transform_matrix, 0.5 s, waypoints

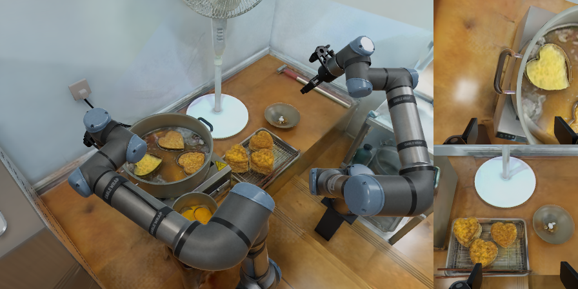R 373 -429 548, 49 -2 -87, 0 -100 3, 87. L 641 339 460, 15 -10 -98, 23 -96 13, 87. Camera -78 540 1390, 45 -44 -78, -69 -72 0
right matrix: 0.873 0.002 0.488 0.373 0.015 -1.000 -0.023 -0.429 0.488 0.028 -0.872 0.548; gripper: 0.087
left matrix: 0.962 0.227 0.154 0.641 0.244 -0.964 -0.101 0.339 0.125 0.135 -0.983 0.460; gripper: 0.087

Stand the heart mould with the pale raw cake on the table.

left matrix: 0.933 0.359 0.003 0.751 0.359 -0.933 -0.010 0.158 0.000 0.010 -1.000 0.300; gripper: 0.088
